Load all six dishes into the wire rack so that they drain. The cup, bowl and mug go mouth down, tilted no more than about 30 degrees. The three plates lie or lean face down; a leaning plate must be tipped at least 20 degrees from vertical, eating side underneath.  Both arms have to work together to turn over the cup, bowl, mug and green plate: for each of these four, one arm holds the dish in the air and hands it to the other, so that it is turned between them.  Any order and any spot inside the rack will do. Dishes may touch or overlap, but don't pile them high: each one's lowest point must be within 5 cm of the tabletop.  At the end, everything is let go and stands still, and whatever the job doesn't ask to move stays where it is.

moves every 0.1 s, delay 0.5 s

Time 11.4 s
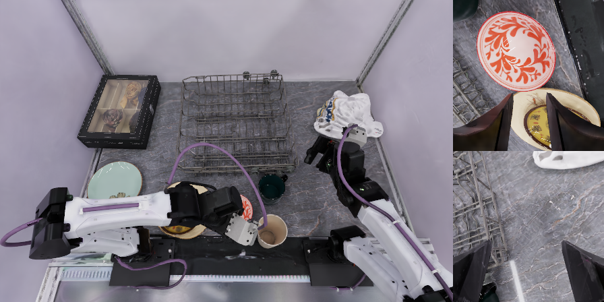C560 R573680347512550586594524474086 L492688299541590511456530416037

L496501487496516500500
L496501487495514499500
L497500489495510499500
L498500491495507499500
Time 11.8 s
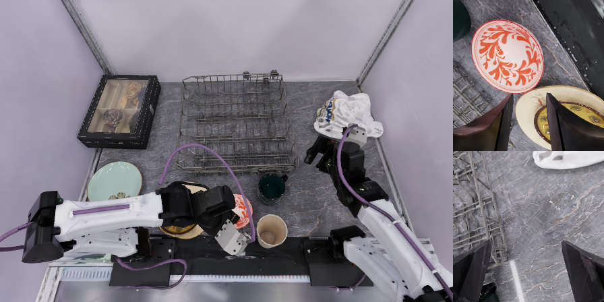C560 R573680347512550586594524474086 L490688297543590502438531428037

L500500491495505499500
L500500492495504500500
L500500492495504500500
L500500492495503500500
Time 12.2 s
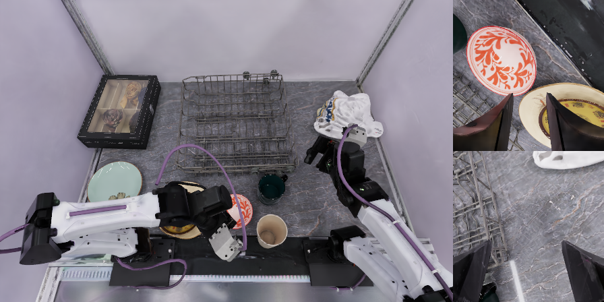C560 R573680347512550586594524474086 L488688295543590497429531437037

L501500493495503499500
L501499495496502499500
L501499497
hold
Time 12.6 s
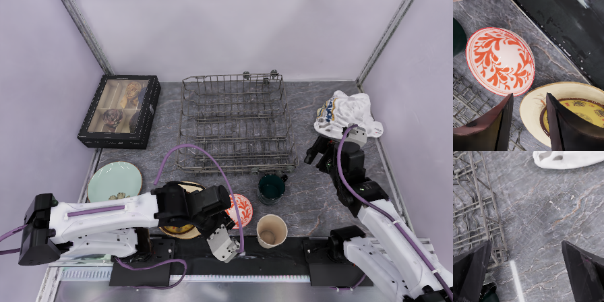C560 R573680347512550586594524474086 L488688295542590496427531439037

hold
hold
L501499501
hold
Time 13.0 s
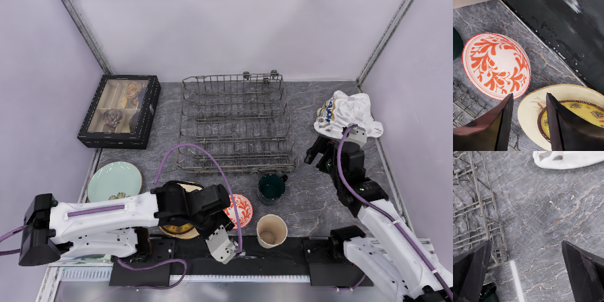C560 R573680347512550586594524474086 L488689293543590491426529439037

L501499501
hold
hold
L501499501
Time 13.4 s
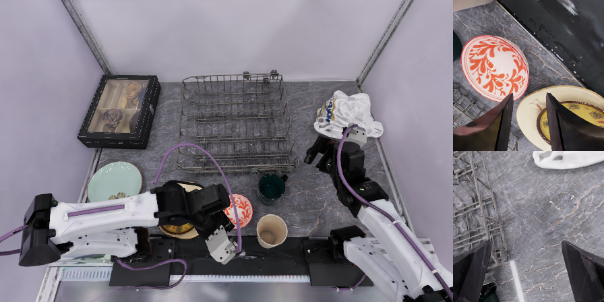C560 R573680347512550586594524474086 L488689293543590490426528439037

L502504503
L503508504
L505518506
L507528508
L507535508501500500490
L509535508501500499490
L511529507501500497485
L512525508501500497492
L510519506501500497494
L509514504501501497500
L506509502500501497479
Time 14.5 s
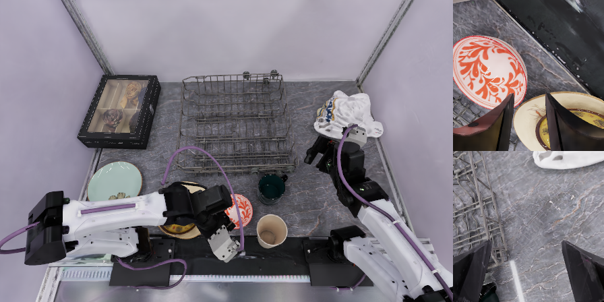C560 R573680347512550586594524474086 L488697294540591490426526439028

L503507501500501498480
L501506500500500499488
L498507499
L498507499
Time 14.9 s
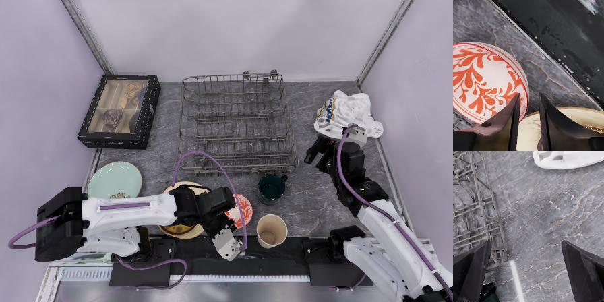C560 R573680347512550586594524474086 L491703296541591491426527439020

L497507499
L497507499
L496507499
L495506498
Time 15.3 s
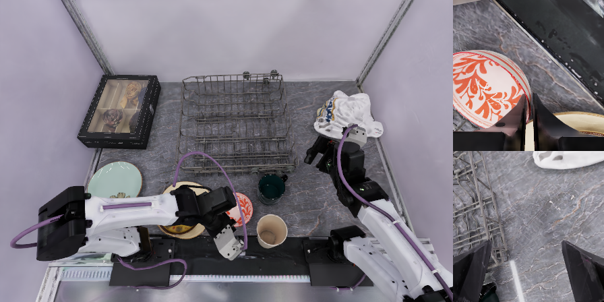C560 R573680347512550586594524474086 L492703297543590491426530439005

L494506498
L494500498498500503496
L494494498498500503496
L494481498498500503496
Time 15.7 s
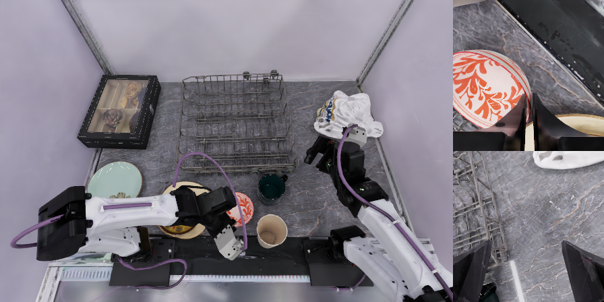C560 R573680347512550586594524474086 L493703297545589492427532440005

L494468498498500503496
L495463498
L501459500
L507464502501500495496
L508471503502500494496
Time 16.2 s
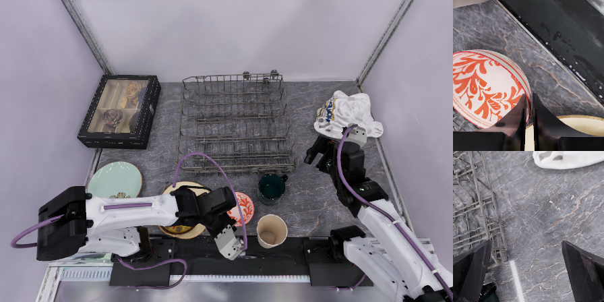C560 R573680347512550586594524474086 L493703297545589492427531440005

L509476503502499494496
L510478504502499494496
L512477504502499493496
L513477505502499492496
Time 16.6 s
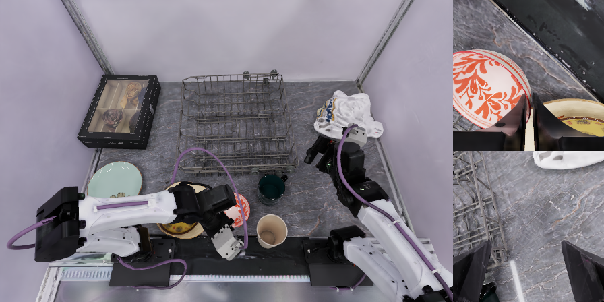C560 R573680347512550586594524474086 L489698296538592489424524439005

L513479504502500493496
L509485503501500495496
L504494501
hold
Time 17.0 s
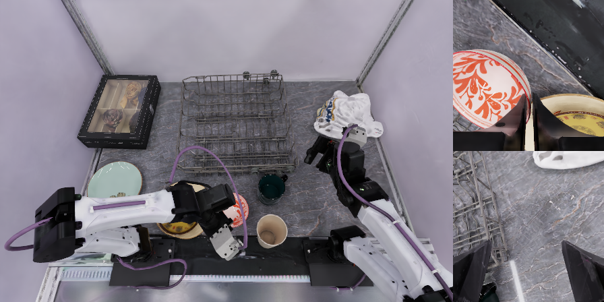C560 R573680347512550586594524474086 L488698295537592489424523439005

L499502499
L500502500
hold
hold
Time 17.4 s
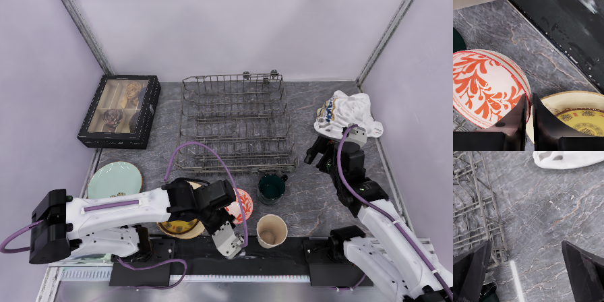C560 R573680347512550586594524474086 L492692297543590491426529439005

hold
hold
hold
R497499501500499502500 L500499502500498498496
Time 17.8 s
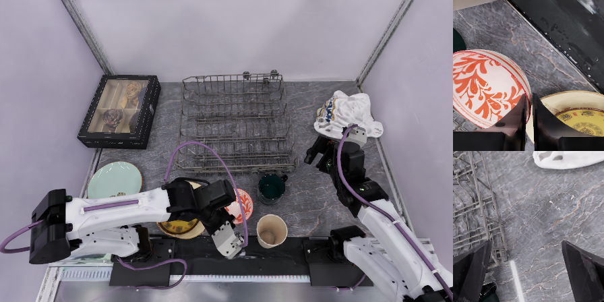C560 R573680347512550586594524474086 L492692296543590490426529439005

R494498503501499504500 L500496503499497496496
R485496507502497510500 L499490507498494492496
R478494510503496515500 L498484509497491487496
R470490515504495521500 L498478511495488482496
R464486518505494525500 L499477512494486480496
R460481520507493528500 L501478511491486479496
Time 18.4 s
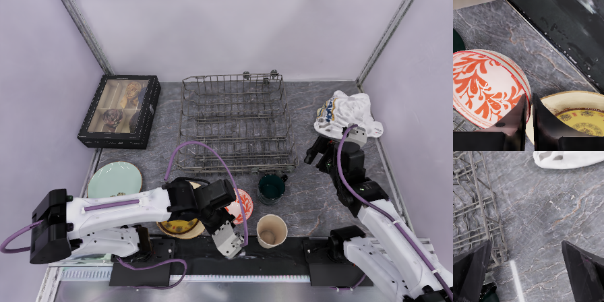C560 R573680347511550586594524474086 L491692297542590490426528439005

R457476521508492530500 L505478511490487478496
R456471521508492531500 L509478511489487477496
R456469521508491531500 L512476511489488476496
R456467520508491531500 L516475511489488475496
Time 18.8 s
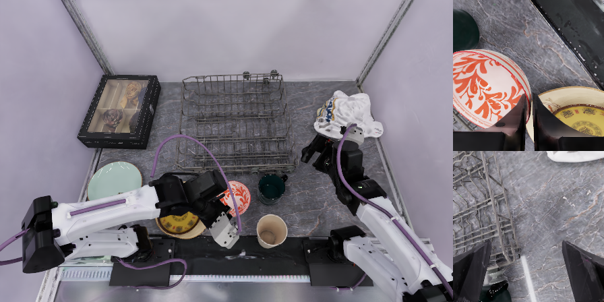C560 R567681349502551586590536477086 L490686301556583494439535429005

R455464519508490531500 L519473512488489475496
R456460518508490532500 L521473514487489475496
R456458517508489532500 L523472516487489475496
R457456516507489532500 L523472518486489475496
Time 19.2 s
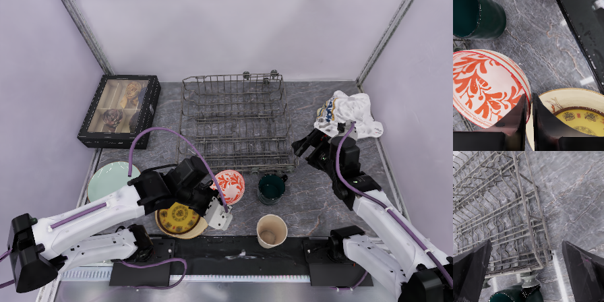C560 R557679353485548587579558482086 L490679306571571497460538417005

R457453515507489532500 L522473519486489475496
R458449514507488532500 L520473522485489476496
R459447513508488532500 L518473524485489476496
R461445512507488532500 L516472526485489476496
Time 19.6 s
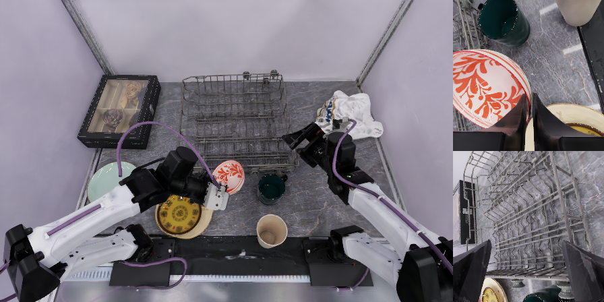C560 R547675357468540586562578487086 L493673312584555502480533408005

R461445510507487531500 L513471527485489476496
R465446509507488529500 L509471528485489476496
R468448507507488527500 L507469530486489476496
R475454505506490522500 L504469531486489476496
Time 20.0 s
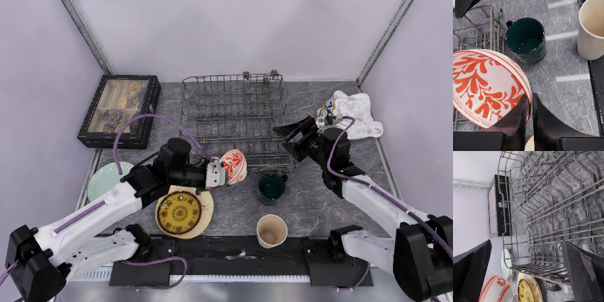C560 R537669361453529583539591491086 L498667319592539507500519402005

R480460503506492518500 L503468532487489475496
R486466501506494512500 L501467532487490475496
R490473500506496508500 L500467532488490475496
R493478500505497505500 L500472521493493480496
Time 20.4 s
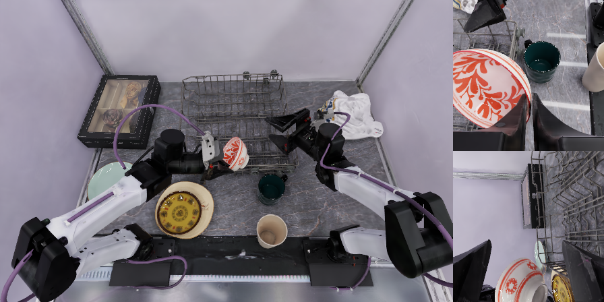C560 R528661364440515579516599494086 L499662328596524516516499401005

R494481501505497504500 L501471518495494481496
R494483501505497503500 L501471516497494482496
R494483501505497503500 L500474519496494483496
R495486501504498502500 L498479516498494486496
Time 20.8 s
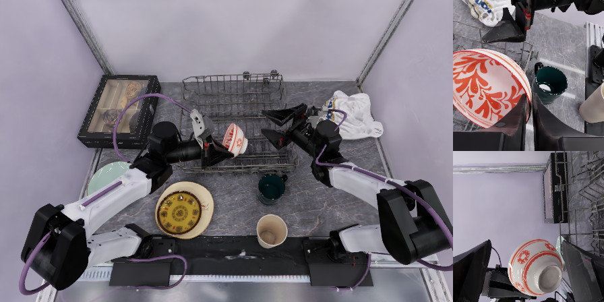C560 R524656365436506577504600495086 L500656339596509526527478406005

R496491500503498501500 L498478514500494487496
R498497500 L498476513501494488496
L499477514502493489496
L498479515501493490496
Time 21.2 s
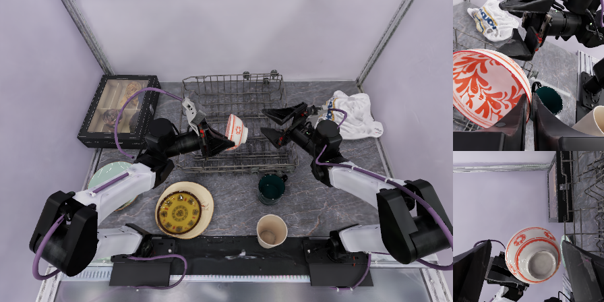C560 R524654365435503576502600497086 L500652344595499530528464411005

L498478515502493490496
L497477515503493490496
L497475516503493490496
L498475515504493491496
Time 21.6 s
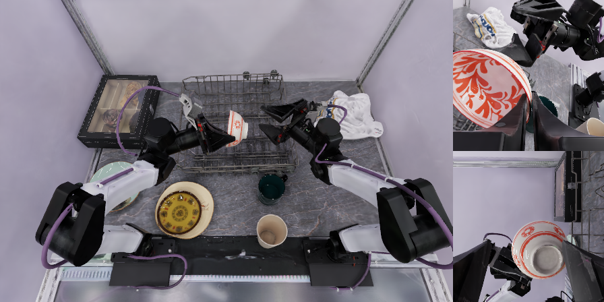C560 R522651365434500575500600500086 L500650347594494532526457414005

L498475512506494492496
L498477509507494493496
L498479507507495494496
L497481507507495495496
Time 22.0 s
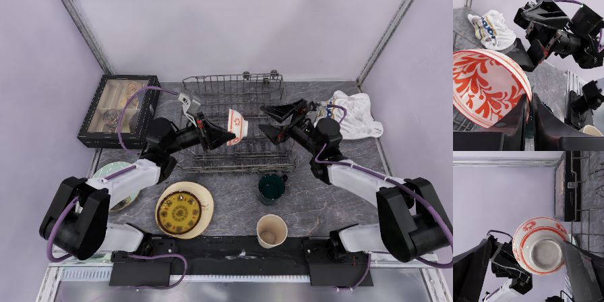C560 R522651365433500575500600500086 L500650349593492535527451417005

L498482507507495495496
L498483506507495496496
L498486504505497496496
L499490502504498498496
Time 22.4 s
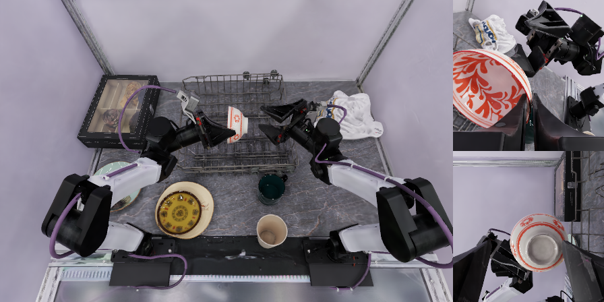C560 R522651365433500575500600500086 L500648351593490536526449418005

L500495500
hold
hold
hold
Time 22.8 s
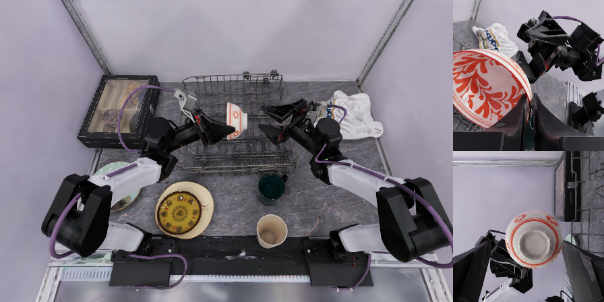C560 R522651365433500575500600500086 L500645352591485540528452417005

hold
hold
hold
hold
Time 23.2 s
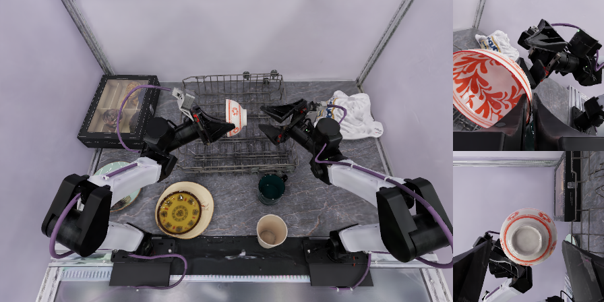C560 R522651365433501575500600500086 L500644353590483540528453417005

R496500500
R493499499499500499500
R485499499500501498500
R479498499500500497500
R481499499500501496500
R485501502500502496500
R489503503500503497500
R490504503500502497500
R490503502501502498500
R491501502501502498500
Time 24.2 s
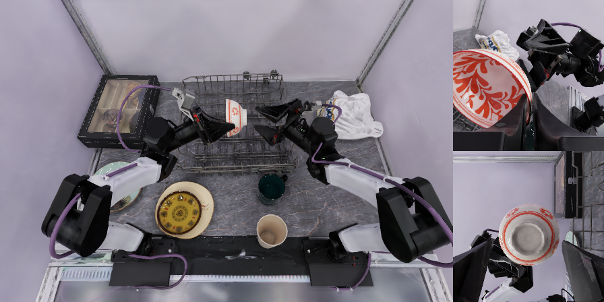C560 R517650364431502573501600499086 L500644353590483540528453417005

R491500501
R491499501
R493500501
R496500501
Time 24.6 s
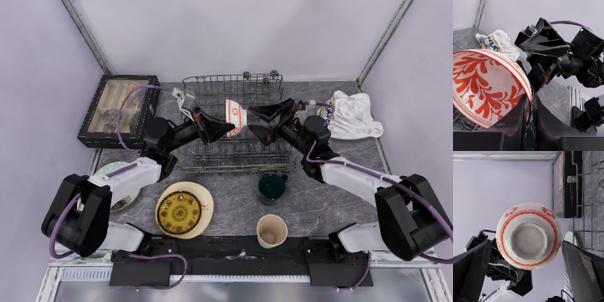C560 R514651365432504573503600498086 L500644353590483540529453417005

R498500501
hold
hold
hold
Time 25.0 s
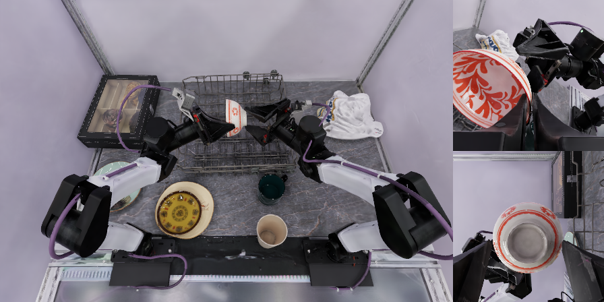C560 R511651365432504574504600498086 L500644353590483540529453417005

hold
hold
hold
hold
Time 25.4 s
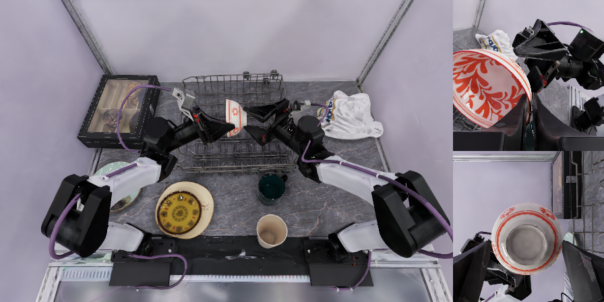C560 R510651365433504574504600498086 L500644353590483540529453416005

hold
R500499500501500500460
R500499500500500500460
R500499500500500500460
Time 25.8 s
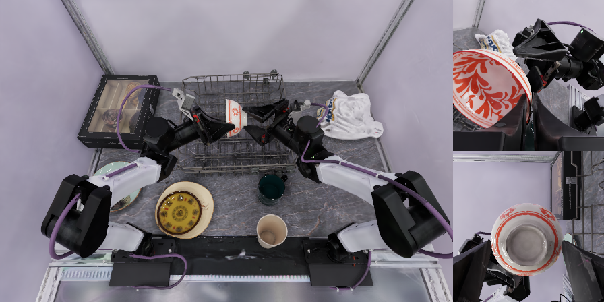C560 R510651365433504575505600499086 L500644353590483540528453416005

R500499500500500500460
R500499500500500500460
R500499500500500500460
L500500500500500500526
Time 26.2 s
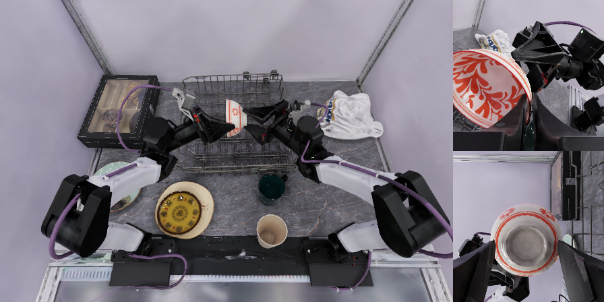C560 R510651365434504575505600499063 L500644353590483540528453416005

L500500500500500500526
L500501500499500500523
R500493499 L500504501
R500491499503500503490 L501507501
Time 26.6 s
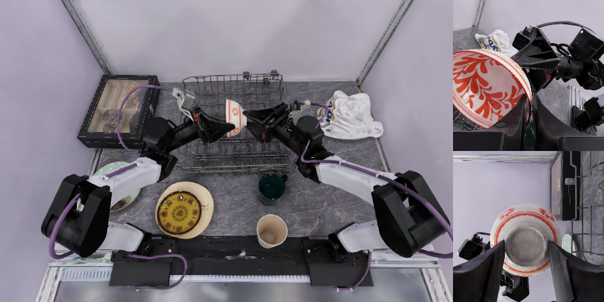C560 R510651365434504575505600499051 L500644353590483540528453416005

R500491499503500503490 L501507501
R500491499503500502490 L501507501
R502491500503500502490 L496508500
R504491501502500502490 L492508498
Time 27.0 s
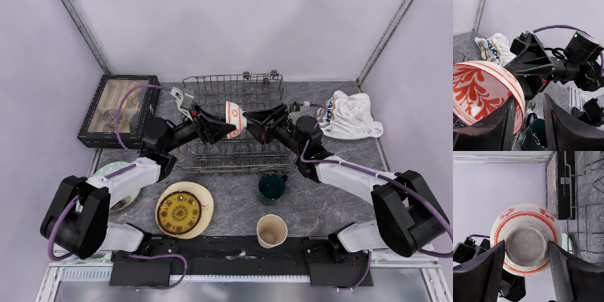C560 R510653365434507574507600497051 L500642352590482540528455415030

R507488507503499500490 L484509492497500500500
R510486512503499498490 L475509486496500500500
R511484523505499493490 L470505475493499498500
R511488530505498487490 L471497466491499496500
R507499535505497481490 L478488462487499493500
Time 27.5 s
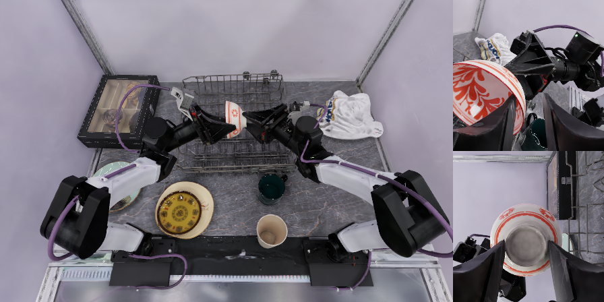C560 R510653365434507574507600497051 L499642352590482540528455415030

R505511536503497477490 L484486463482498492500
R503519527500496478490 L490494474480498493500
R504525528500496476490 L492496485473496492516
R505526530500496474490 L494496494468494490516
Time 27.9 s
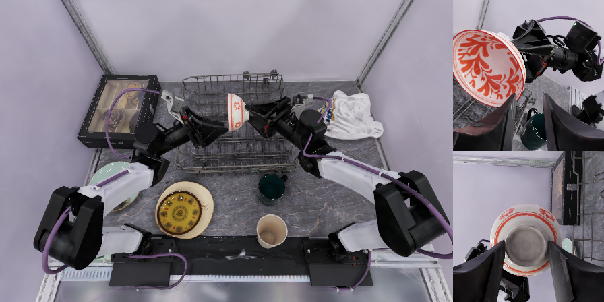C560 R513645371435503576509599504051 L491640348588480542529454416030

R507525537502497471490 L493493511464493489525
R509526539502497470490 L490483524466491487515
R509524525500497476490 L491488527473492490510
R510523522500498478490 L486497535474492491514
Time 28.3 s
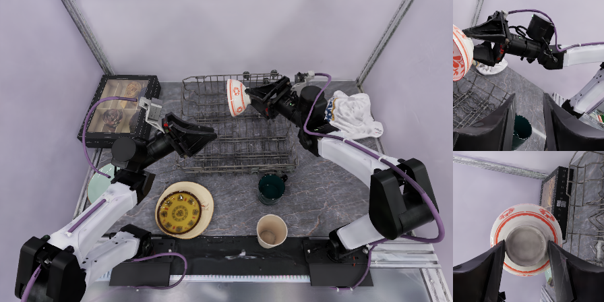C560 R513644381435509576524596510051 L487628336586473543525450417032

R512521521500498478490 L482505541475491491513
R512515524501499480490 L480503542477492491510
R514510530503499478490 L476506540477492490513
R516509531504499477490 L473509536477492488512
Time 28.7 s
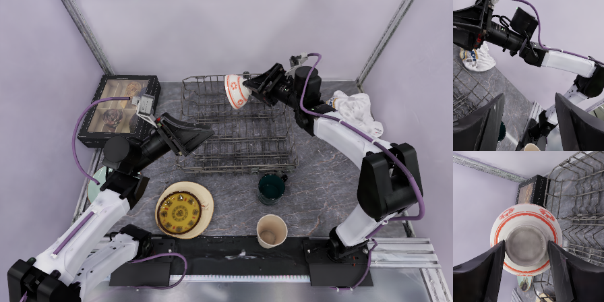C560 R513646393437519575546587516051 L485621336582475552522430432059

R515509526503499480490 L477511528480493490509
R516510527504499478490 L480523523479494489500
R517512527504499476490 L483531520478494488500
R516511523502499480490 L486530516481494490500
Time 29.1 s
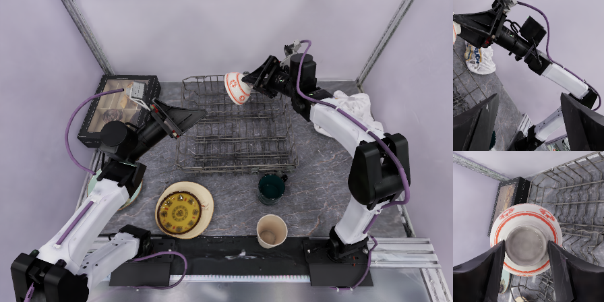C560 R514648402440528575562576521051 L479620348574481564521416450075

R517515522502499480490 L491544518481493490500
R518521519500500479490 L497550518481492490500
R517522521500500479490 L499553518482491490500
R518531523499500477490 L503553519483490490500
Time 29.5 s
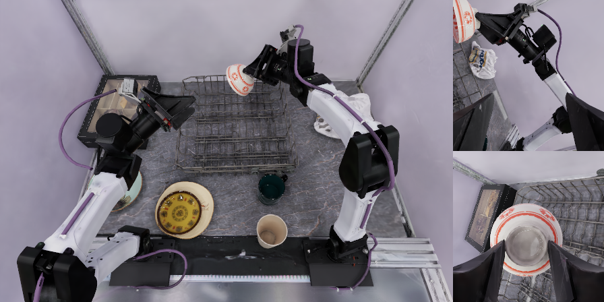C560 R515646411444532576574561528051 L472622355568485572516407466084

R519541521497500475490 L507548517486491490500
R517540515496500478490 L506537514490492492500
R516548512494500478490 L503529512493493494500
R516551509493500478490 L500518508496493495500
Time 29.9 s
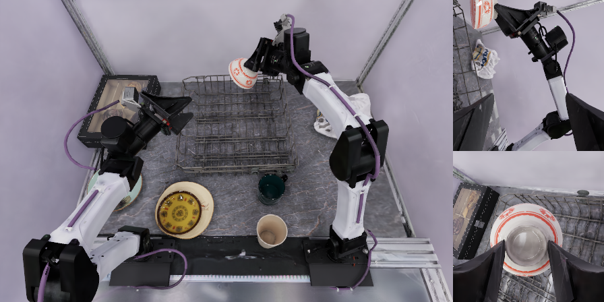C560 R517647419449536578583546532051 L470634360562494579510402484084

R516548509494500479490 L501515506498495495500
R514552507493500480490 L501515503497496496500
R512554504492499480490 L500514502497497497500
R510553503491499481490 L499510500498498498500
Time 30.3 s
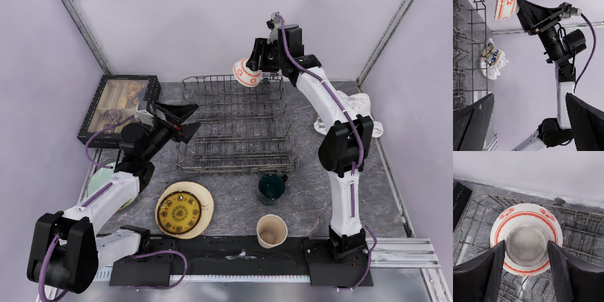C560 R520656426457545578590529532051 L473647364557501582505400498084

R509554501492499483490 L499509499
R509555499492499484490 L500510499
R510544496492499488490 L500511499
R509541495493499491490 L500511499
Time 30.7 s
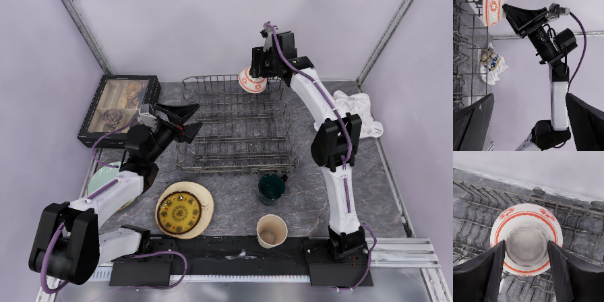C560 R523667430465553577594516531051 L473648366554500584502400498084

R507541494494499493490 L500507499
R506532494495500495490 L500502500
R505529495496500496490
R504521496498500498490
